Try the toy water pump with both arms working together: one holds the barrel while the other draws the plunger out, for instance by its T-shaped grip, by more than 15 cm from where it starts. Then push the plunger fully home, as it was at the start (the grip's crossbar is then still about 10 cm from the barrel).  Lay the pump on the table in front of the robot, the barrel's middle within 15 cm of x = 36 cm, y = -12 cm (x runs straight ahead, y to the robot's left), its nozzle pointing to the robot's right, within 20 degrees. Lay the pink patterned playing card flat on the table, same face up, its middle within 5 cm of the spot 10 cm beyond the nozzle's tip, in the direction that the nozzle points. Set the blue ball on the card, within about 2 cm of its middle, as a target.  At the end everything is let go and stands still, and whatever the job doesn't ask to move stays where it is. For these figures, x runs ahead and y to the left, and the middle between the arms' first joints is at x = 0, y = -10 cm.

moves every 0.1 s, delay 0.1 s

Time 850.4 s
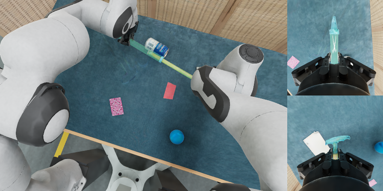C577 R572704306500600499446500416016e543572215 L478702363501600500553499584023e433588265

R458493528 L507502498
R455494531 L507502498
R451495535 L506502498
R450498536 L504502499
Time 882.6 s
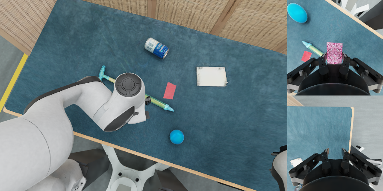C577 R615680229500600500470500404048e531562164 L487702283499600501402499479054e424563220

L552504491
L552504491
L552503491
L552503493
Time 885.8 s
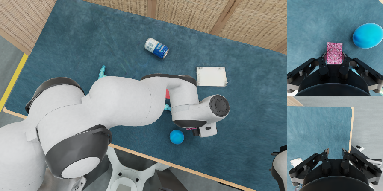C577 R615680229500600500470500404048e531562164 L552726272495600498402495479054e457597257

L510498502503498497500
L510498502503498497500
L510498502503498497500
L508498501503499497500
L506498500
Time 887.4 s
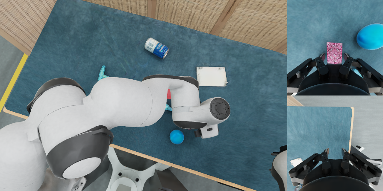C577 R615680229500600500470500404048e531562164 L555726272498600501403499478068e458598257

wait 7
L499492500
L499484499
L497466497
L494448496
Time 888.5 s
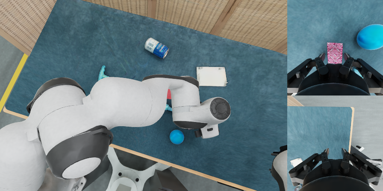C577 R615680229500600500470500404048e531562164 L555725272499600501402499478070e457597256

L482439487
L470436478
L457451468499501503515
L448467463499501504515
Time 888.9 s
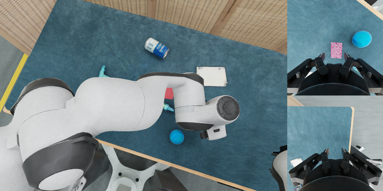C577 R615680229500600500470500404048e531562164 L556710270501600502403502477071e452589253

L447481463498501504514
L450492466498501503500
L458498471
L464501475
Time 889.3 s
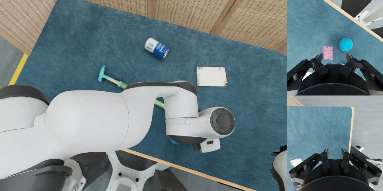C577 R615680229500600500470500404048e531562164 L545704260498600502403499478085e445579245

L470501479
L475499484
L479500488
L482500491
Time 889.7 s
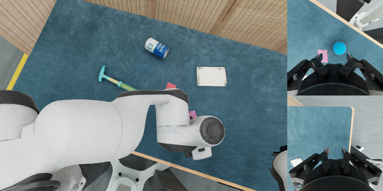C577 R615680229500600500470500404048e531562164 L539705255498600502402499479085e443576242

L484502492
L485503492
L486502493
L487502494
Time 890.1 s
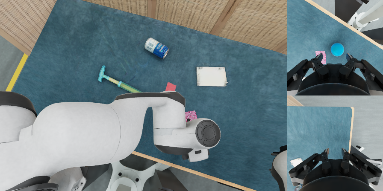C577 R615680229500600500470500404048e531562164 L537707253498600502402499479085e442575241

L488503496
L489501497
L490500499
L491499500
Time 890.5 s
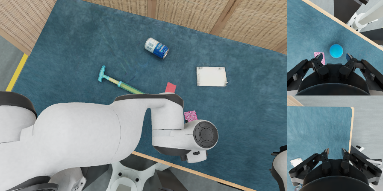C577 R615680229500600500470500404048e531562164 L536708252498600501402498479085e442575241

L491498500
L491498500
L492498500
L493497500
L496497499
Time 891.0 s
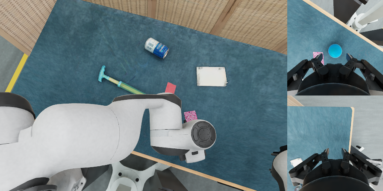C577 R615680229500600500470500404048e531562164 L535709252498600501402498478085e442575241

L498498499
hold
hold
L502501499
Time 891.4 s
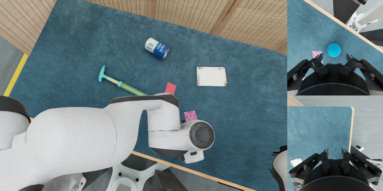C577 R615680229500600500470500404048e531562164 L533708252498600502403498477085e441574239

L502501499
L502501499
L502501499
L502501499
L502501499
L502501499
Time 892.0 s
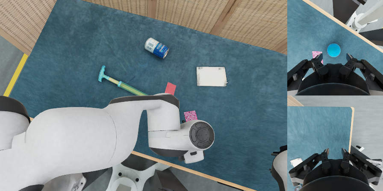C577 R615680229500600500470500404048e531562164 L533707252498600501403498478085e441574239

L502501499
L502501500
L502501500
L502501500
L502501500
L502501500
L502501500
L503507499
L504513498
L504522498
L504528499
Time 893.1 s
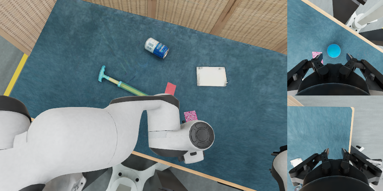C577 R615680229500600500470500404048e531562164 L534709251498600501402498478085e441574240

L504530501
L504527502
L504522503
L504518504
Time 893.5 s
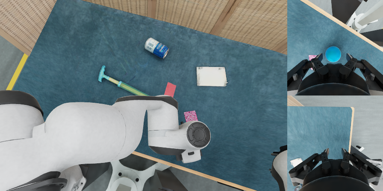C577 R615680229500600500470500404048e531562164 L533716250498600499402498479085e445577243

L504514504503499500500
L503512504503498500500
L503512504503498499500
L502511504503498499500
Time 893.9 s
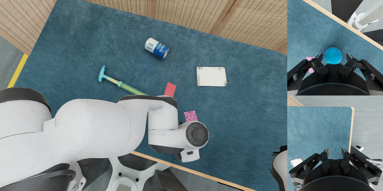C577 R615680229500600500470500404048e531562164 L533720250498600498402497479085e447580245

L502511504503499499500
L501508503503499500500
L502506503503499500500
L502504503503498500500
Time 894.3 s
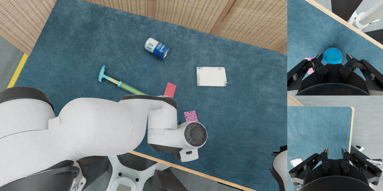C577 R615680229500600500470500404048e531562164 L533722250498600498402497479085e448581245

L503503504503498500500
L503503504503498499500
L503503504503498499500
L502503503
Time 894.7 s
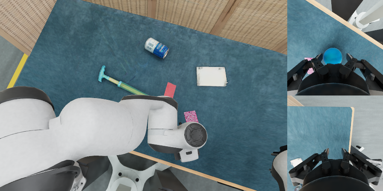C577 R615680229500600500470500404048e531562164 L533722251498600499402498479085e448581245

L502502502
L501501501
hold
hold
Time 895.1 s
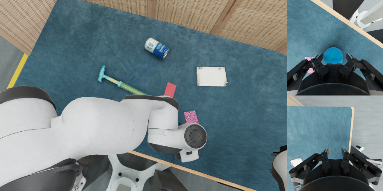C577 R615680229500600500470500404048e531562164 L534723251498600501403499478085e448581246

hold
hold
L500500500500501500460
L500500500500501500460
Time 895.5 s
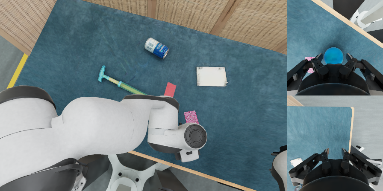C577 R615680229500600500470500404048e531562164 L534723251499600501403499478084e448581246

L500500500500500500460
L500500500500500501460
L499500500500500501460
L499500500500500501460
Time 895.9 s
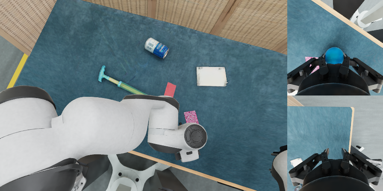C577 R615680229500600500470500404048e531562164 L534723251499600501403499478053e448581246

L499500500500500501460
hold
hold
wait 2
L500493500
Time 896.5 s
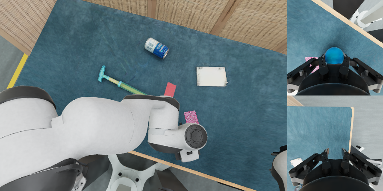C577 R615680229500600500470500404048e531562164 L534723251498600501402499478053e448581246

L500485500
L506471506
L511457511
L519456521
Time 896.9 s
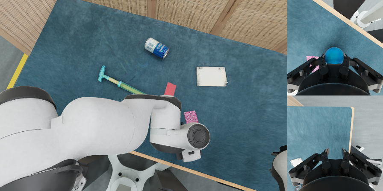C577 R615680229500600500470500404048e531562164 L536721252497600501403498477053e448581246

L523460529
L523470529
L525484528
L528495528497502499490
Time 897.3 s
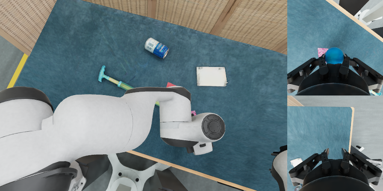C577 R615680229500600500470500404048e531562164 L543710261497600504403498476053e448581245

L529504526496502499490
L528515522496502499490
L525520516496502500490
L521521511497502500490
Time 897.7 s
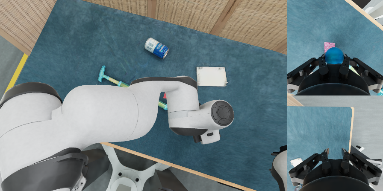C577 R615680229500600500470500404048e531562164 L550711269498600503403499476053e451585249

L518518509498503500490
L513509507499503499490
L509506506500503499490
L505503505501503499490
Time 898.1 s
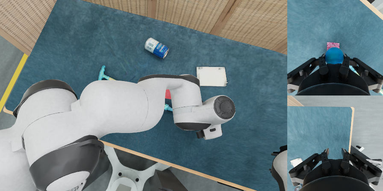C577 R615680229500600500470500404048e531562164 L554717271497600500403497475053e455592253

L503503504501503499490
L503504503501503499490
L504505502501503499490
L505503502501503498490
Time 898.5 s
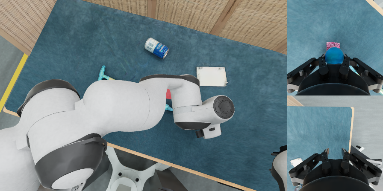C577 R615680229500600500470500404048e531562164 L553720272496600500403496476053e456593254

L505502502500502498490
L505502502500502497490
L505500503501502497490
L506498503501502497490
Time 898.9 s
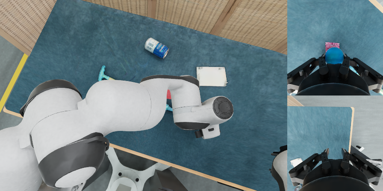C577 R615680229500600500470500404048e531562164 L553722271496600500403496476053e457594254

L506497502501502497490
L506496502501502497490
L506496502501502497490
L506496502501502497490
L504497501
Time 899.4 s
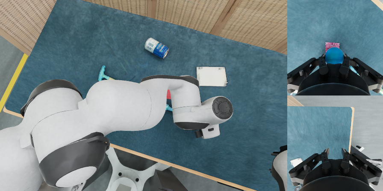C577 R615680229500600500470500404048e531562164 L553722272497600501403497477053e457594254

L502498501
L500498501
hold
L499499500
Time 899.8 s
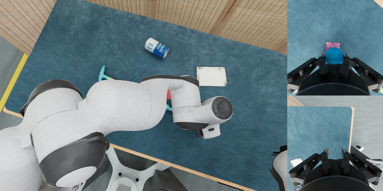C577 R615680229500600500470500404048e531562164 L555721272498600501403499477053e457594254

L499499500
L499499500
L499499500
L499499500
L499499500
L499499500
L499499500
L499499500
L499499500
L499499500
L499499500
L499499499
L499498499
L499498499
L499499499500500500532
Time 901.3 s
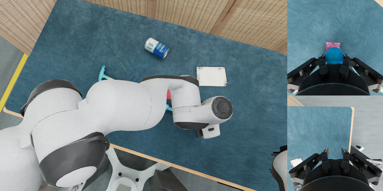C577 R615680229500600500470500404048e531562164 L555722272498600501402499478053e457594254

L499499499500500500532
L499499499500500500532
L498499499500500500524
L498499499500500500511
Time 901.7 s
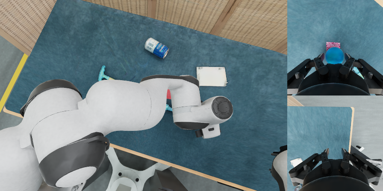C577 R615680229500600500470500404048e531562164 L555721272498600501402499478080e457594254

L498500499
L498500499
hold
hold
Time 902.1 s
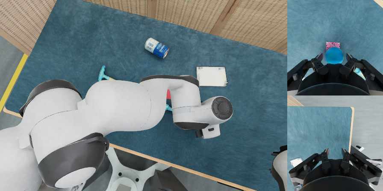C577 R615680229500600500470500404048e531562164 L554721272498600502402499478085e457594254

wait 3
L500496500
L500491500
L500475500
L499461499
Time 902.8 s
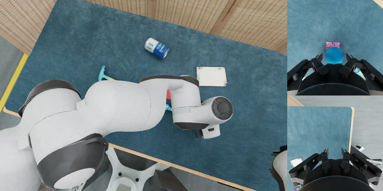C577 R615680229500600500470500404048e531562164 L554720272499600502402499478085e456593253

L493445495
L485433491
L474432487
L464434484
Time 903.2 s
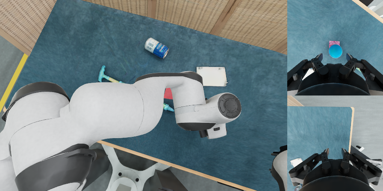C577 R615680229500600500470500404048e531562164 L555705272500600503402501478085e451586249

L463450485498500503500
L466465486498500503500
L477482490
L487493492
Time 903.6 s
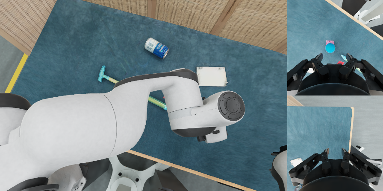C577 R615680229500600500470500404048e531562164 L547690269499600503402500478085e443575241

L494500493497500501500
L499501494497500501500
L500500495497500500500
L502499496497500500500
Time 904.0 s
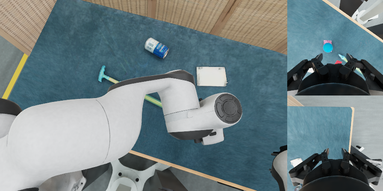C577 R615680229500600500470500404048e531562164 L544689268498600504402499478085e440573238

L502499497
L501500498
hold
L502501499
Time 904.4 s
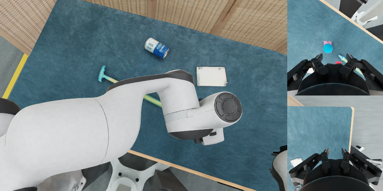C577 R615680229500600500470500404048e531562164 L544688267498600502402499478085e440573238

L502501500
L502501500
L503501500
L503501500
L503501500
L503501501
L503501500
L502501500
hold
